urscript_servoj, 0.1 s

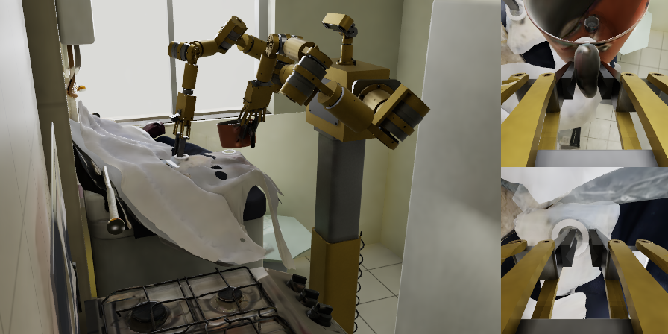R joints 23 91 -37 -33 126 81 32, 558 -170 236, 20 4 -98, 19 -98 0, 18. L joints -38 80 7 -91 -121 66 -14, 339 1 333, 7 -44 -90, -99 -17 1, 25. Camera 936 1678 854, -32 -88 -34, -94 34 0
servoj([0.3956, 1.5921, -0.6485, -0.5824, 2.1983, 1.4167, 0.5636]) # right
rq_move(206) # right
servoj([-0.6640, 1.3890, 0.1300, -1.5815, -2.1165, 1.1446, -0.2478]) # left
rq_move(185) # left

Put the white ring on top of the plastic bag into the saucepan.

servoj([0.3959, 1.5908, -0.6484, -0.5844, 2.1983, 1.4148, 0.5636]) # right
rq_move(214) # right
rq_move(255) # left
